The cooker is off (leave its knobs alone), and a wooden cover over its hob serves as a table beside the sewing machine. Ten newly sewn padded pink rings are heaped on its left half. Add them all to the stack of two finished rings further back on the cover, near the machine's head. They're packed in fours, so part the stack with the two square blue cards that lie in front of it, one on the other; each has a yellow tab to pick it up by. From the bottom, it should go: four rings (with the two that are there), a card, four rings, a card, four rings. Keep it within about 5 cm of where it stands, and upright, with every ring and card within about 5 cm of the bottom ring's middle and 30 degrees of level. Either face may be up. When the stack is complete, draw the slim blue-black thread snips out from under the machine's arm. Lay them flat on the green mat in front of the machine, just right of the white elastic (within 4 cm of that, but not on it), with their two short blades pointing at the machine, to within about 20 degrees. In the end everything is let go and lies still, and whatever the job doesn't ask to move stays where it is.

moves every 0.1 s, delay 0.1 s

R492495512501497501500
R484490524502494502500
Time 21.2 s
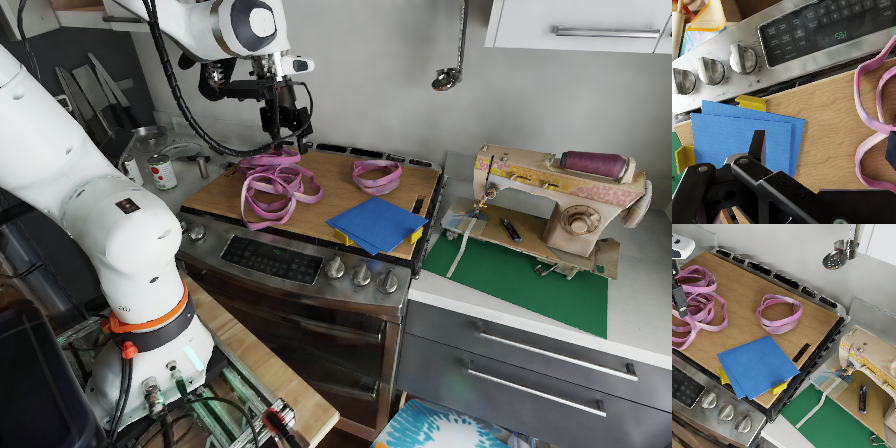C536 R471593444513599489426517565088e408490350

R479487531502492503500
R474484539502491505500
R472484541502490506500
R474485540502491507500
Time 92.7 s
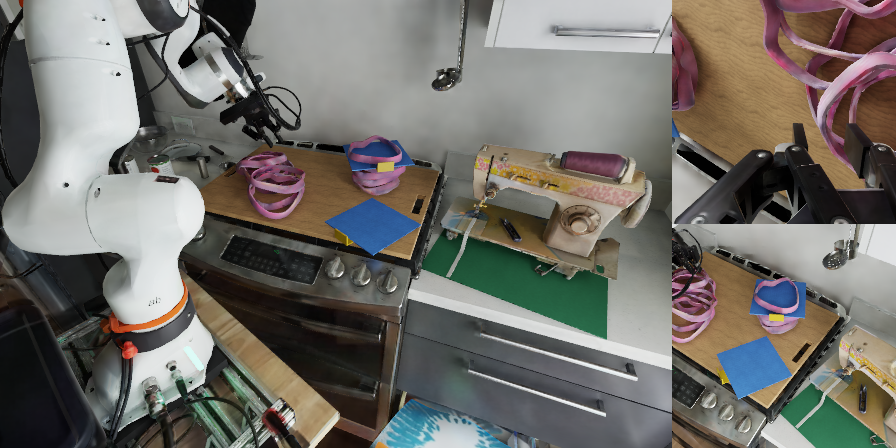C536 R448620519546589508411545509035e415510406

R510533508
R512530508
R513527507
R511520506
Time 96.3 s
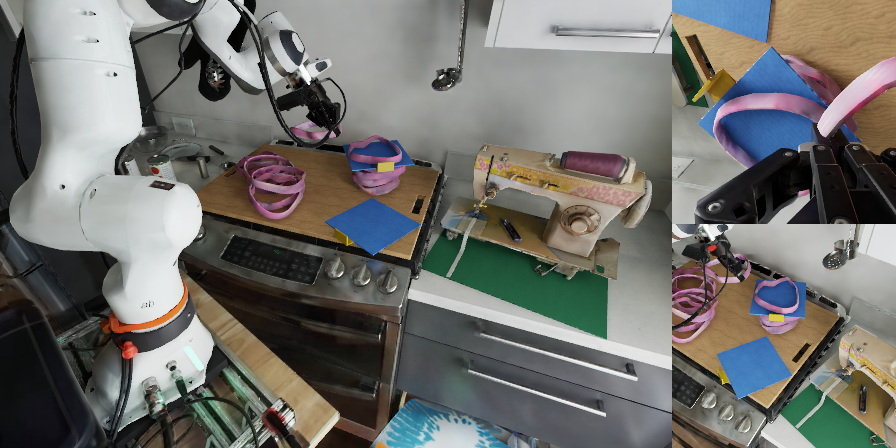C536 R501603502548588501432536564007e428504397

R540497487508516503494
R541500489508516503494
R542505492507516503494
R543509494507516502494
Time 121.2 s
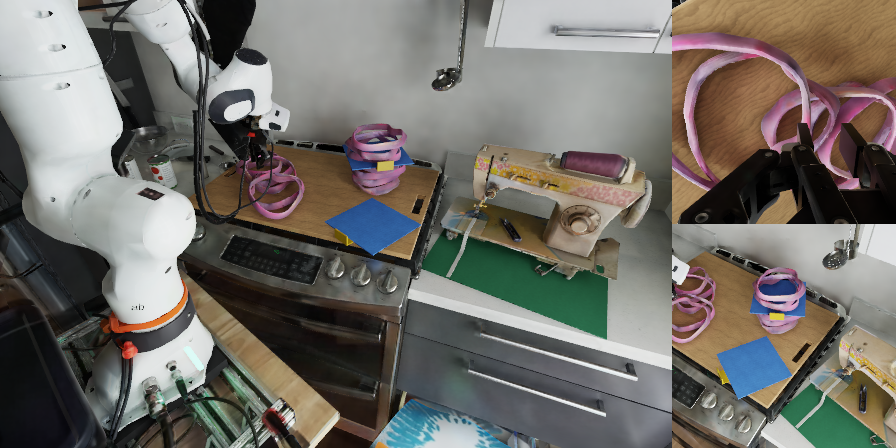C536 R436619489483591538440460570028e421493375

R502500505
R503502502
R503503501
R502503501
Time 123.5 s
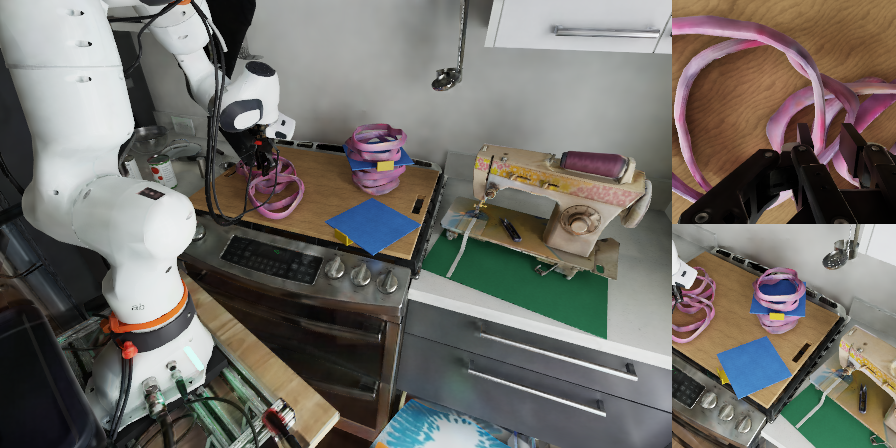C536 R439631494483593533442463573028e425498387

R497520513
R497513510
R497508508
R498504504
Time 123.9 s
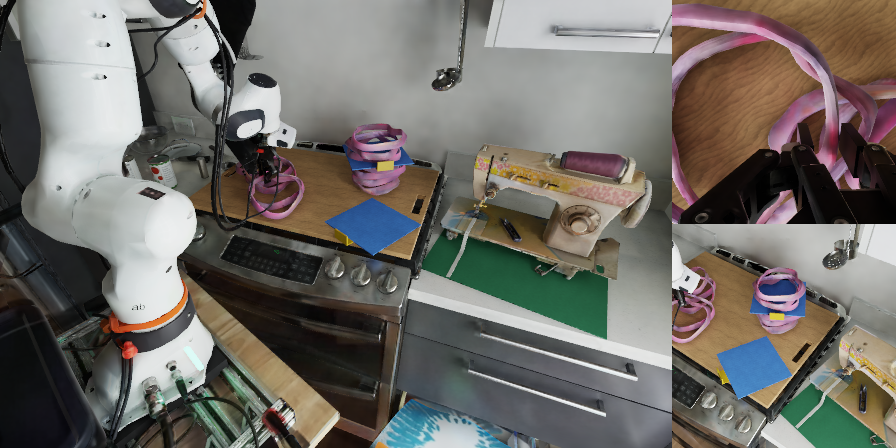C536 R439637497483593532442464573028e427501392

R498501500
R498500500503500500493
R498499500503500500493
R498499500503500500494
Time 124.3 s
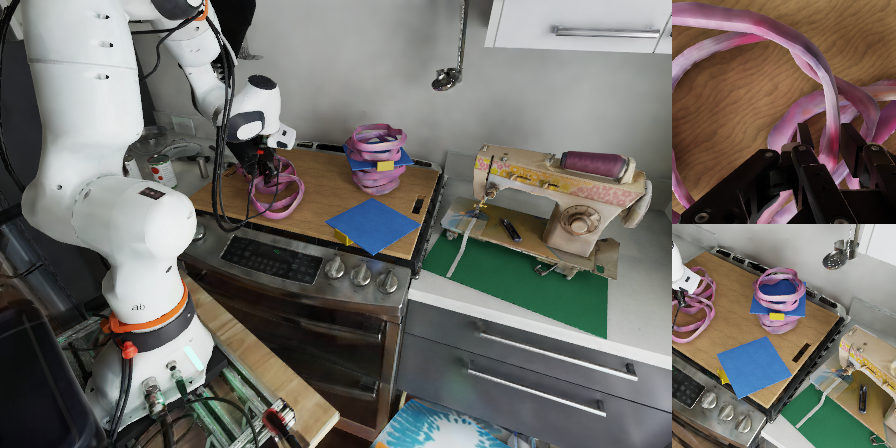C536 R438637497483593532442464573021e427501393

hold
R499499499503500500479
R499499499503500500479
R499500498502500499481
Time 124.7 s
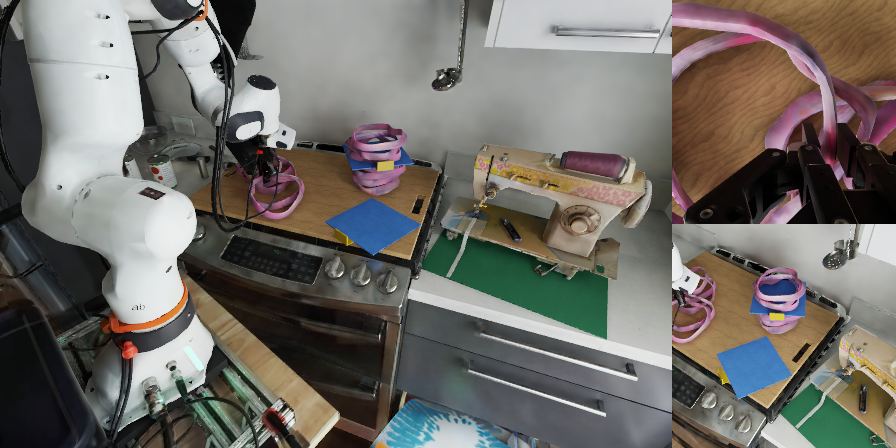C536 R438637498483592534442463573008e427501393

R501501497501500499493
R501501496500500500494
R500501496500499500494
R501490496500499500494
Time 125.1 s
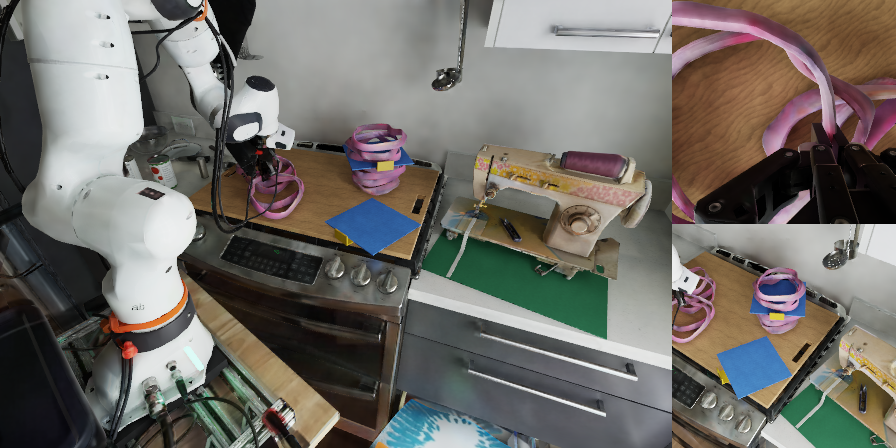C536 R438637498483592535442462572007e427501393

R501480496
R509464497499494499494
R516449498499488498494
R526438499498481496494
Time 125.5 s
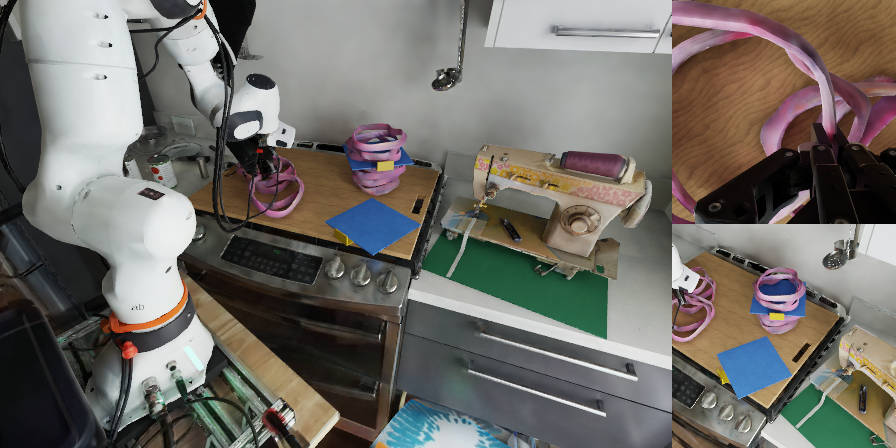C536 R439633498483592534439463569007e427500390

R533433500499477495494
R537435499498474495494
R539441499498473494494
R540447498498473494494
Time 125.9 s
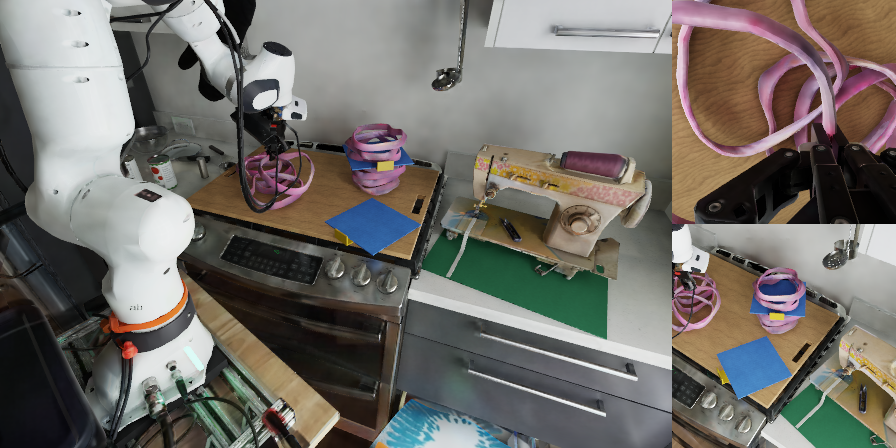C536 R448615499478593530422464552007e427497384

R540452498497473493494
R540457496497473493494
R541459495497473492494
R543463493497474492494
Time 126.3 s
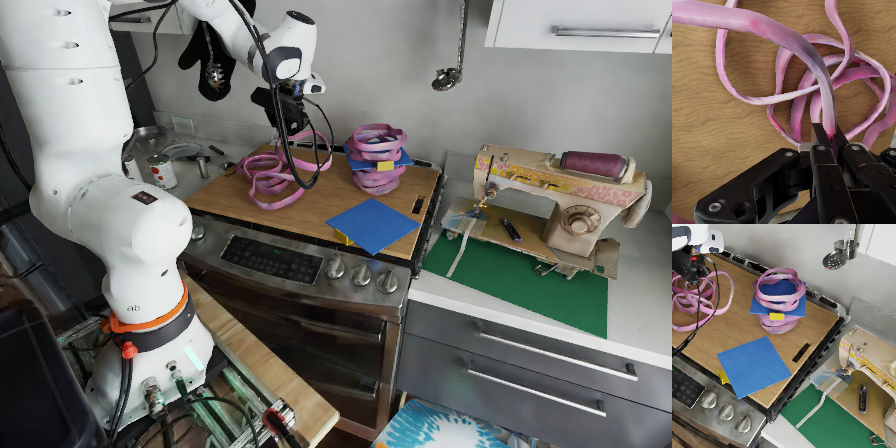C536 R459602499475594525409468527007e429496381

R545467493496474492494
R546474493496474492494
R548480495495474492494
R549487497495474492494
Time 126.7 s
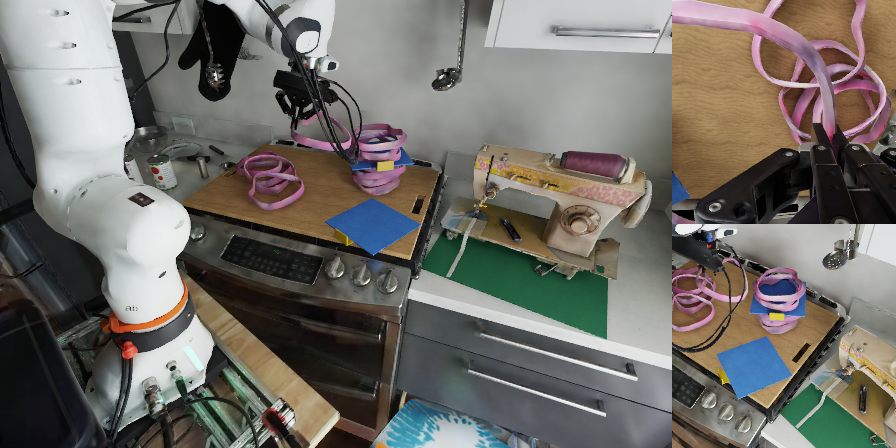C536 R469592496474595519404474501007e432497382

R550491498495474492494
R551494499495474491494
R551496499495474491494
R551498499495475491494
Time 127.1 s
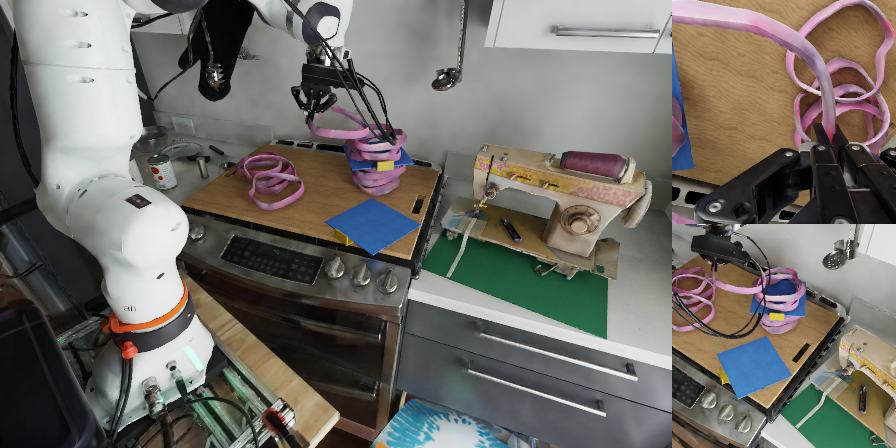C536 R480590496475596512406479474007e437500387

R551500499495475491494
R552502498494475491494
R553503498494475491494
R553505499494475491494
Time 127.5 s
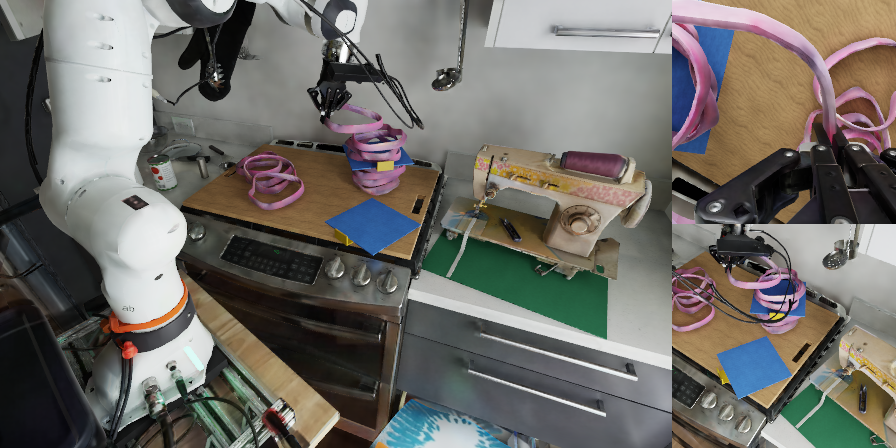C536 R491591496479597506416485449007e443505392

R553506499495475491494
R551506499495477491494
R546506499495479491494
R540504498494483492494
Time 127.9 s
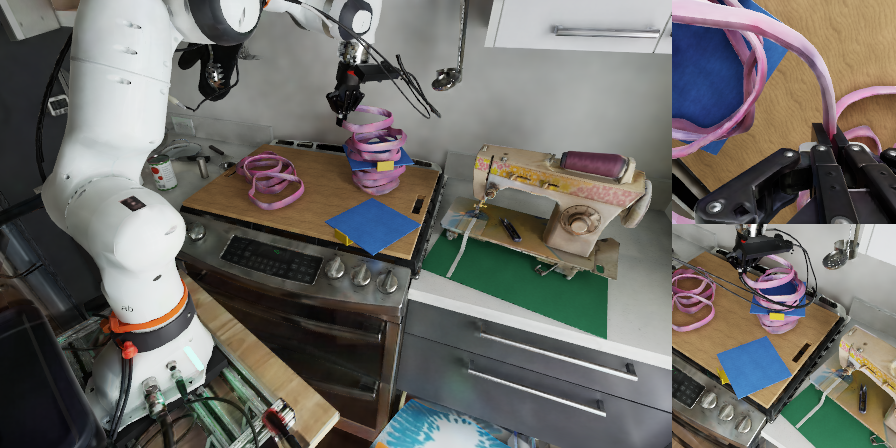C536 R504595498483599502433490427007e448512398

R530501497494489493494
R526499497494492493494
R525498496495493493494
R524498495495493494494
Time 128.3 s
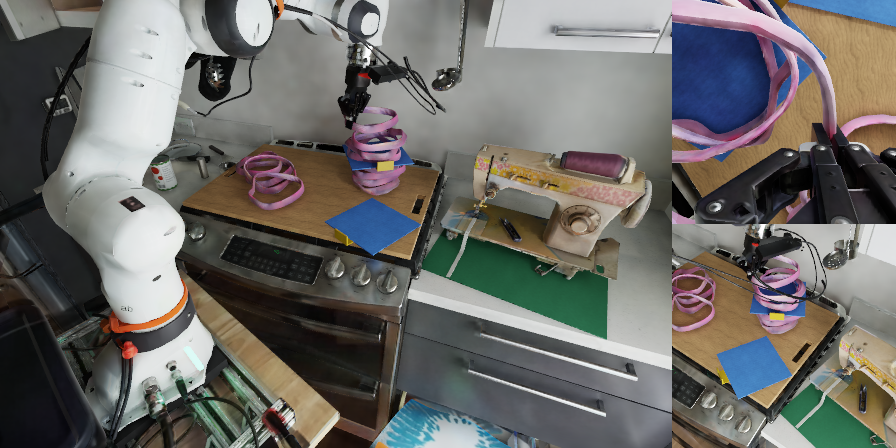C536 R508596499486599500440492420007e451515400

R523498494495493494494
R523499493495494494494
R523499494494495494494
R522499494494495494494
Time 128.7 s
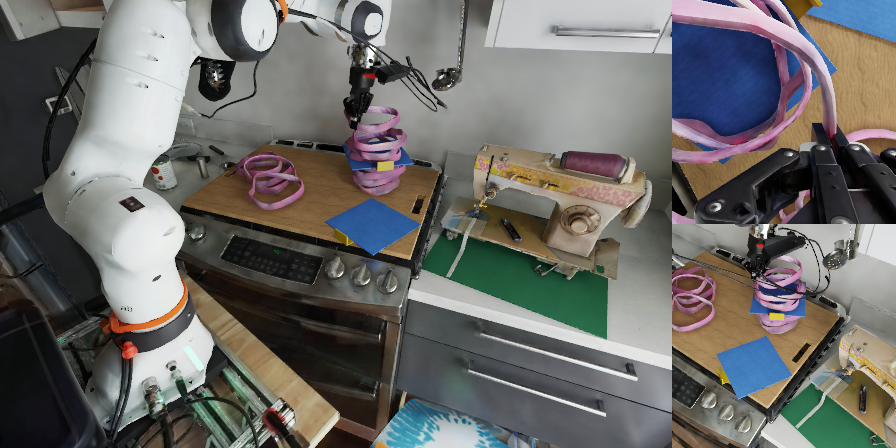C536 R512597499487599500446493416007e452517402

R520498494495496495494
R517497494495498495494
R514496493495500495494
R513496493495501495494
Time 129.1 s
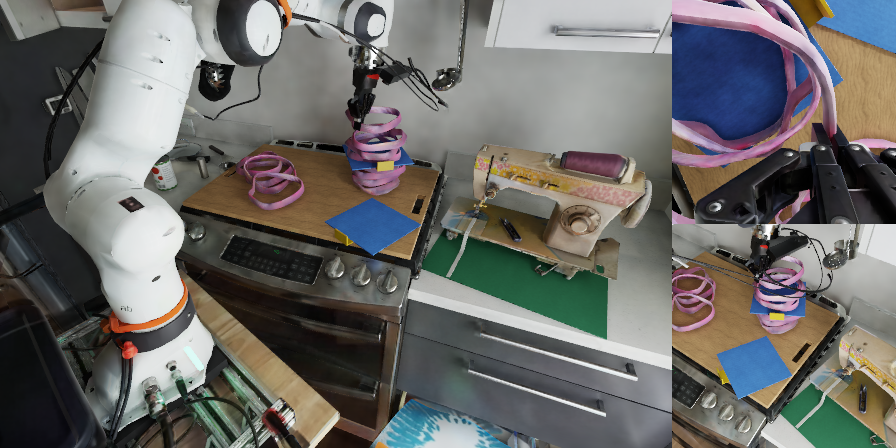C536 R514597499488599499449493414007e453518402

R512495493494501495494
R512495493494501495494
R510496495496501496494
R507498498497502497494
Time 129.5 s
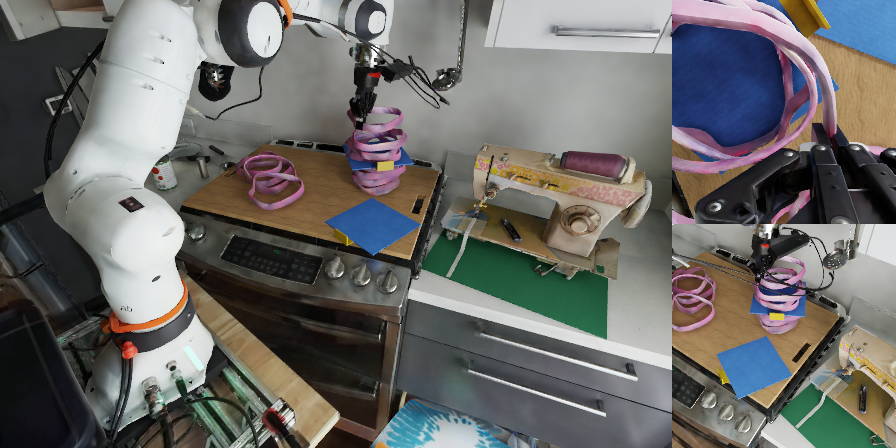C536 R516596497491600496450492414007e454519403

R503500499498502498494
hold
hold
hold
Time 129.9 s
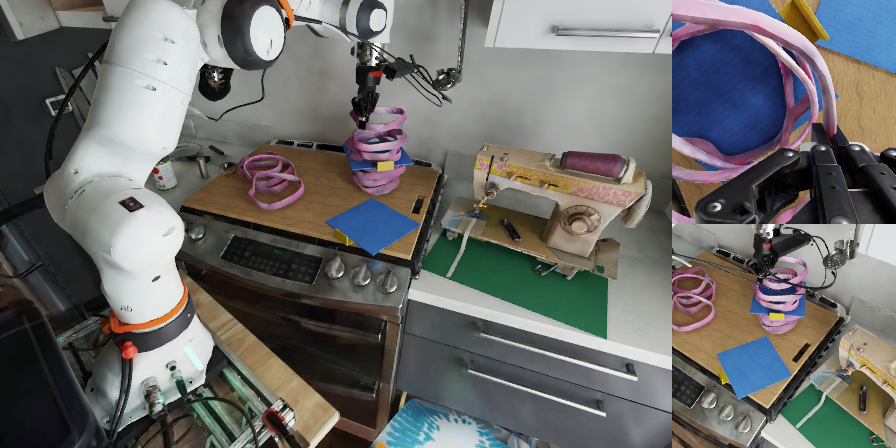C536 R517596497493600494449491414007e454520403

hold
hold
hold
hold
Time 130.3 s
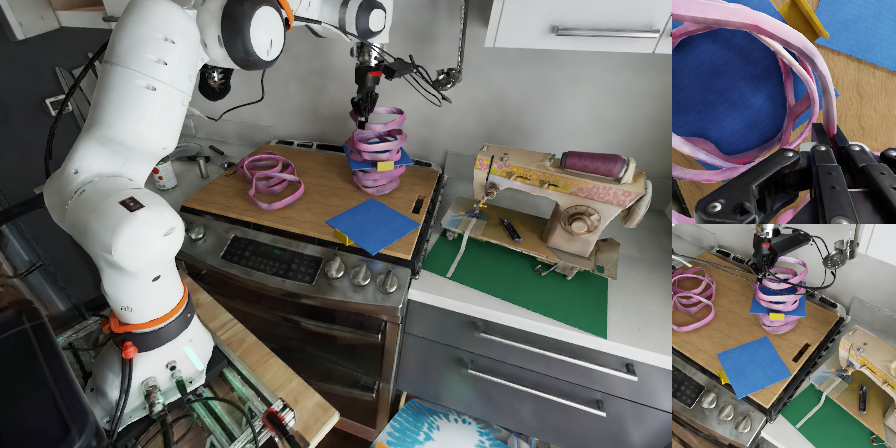C536 R517596498493600494449491414007e454520404

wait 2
R498508502501502500494
R495517505502503499494
R494523505502503499494
R494528504502502499494
R496524502
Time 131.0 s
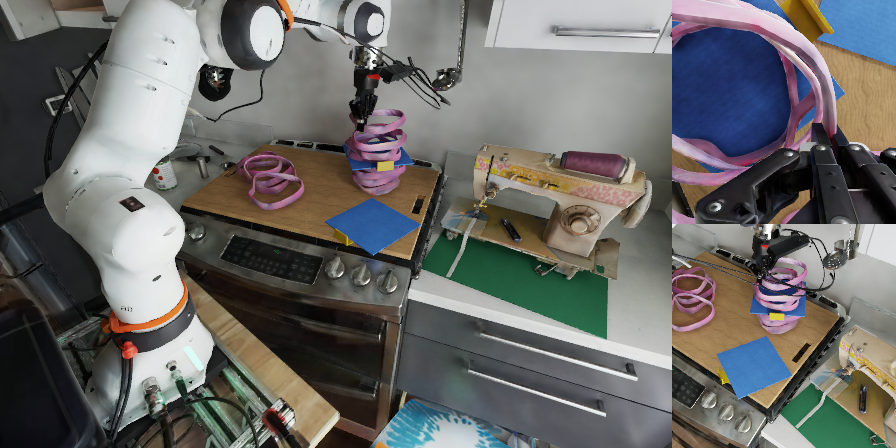C536 R516600499493600495447492416007e453520404

R498519500
R499512499
R499507499
R499505499
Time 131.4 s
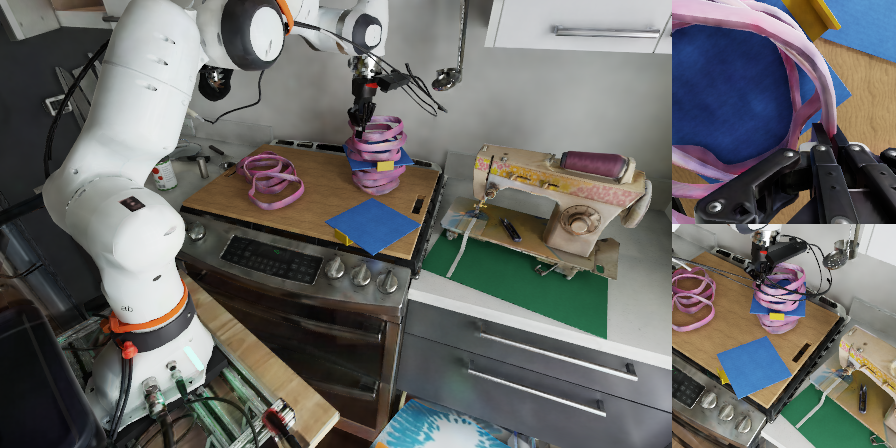C536 R515604499493600495447492416007e453520404

R499504499
R499504499
R499504499
R499503498
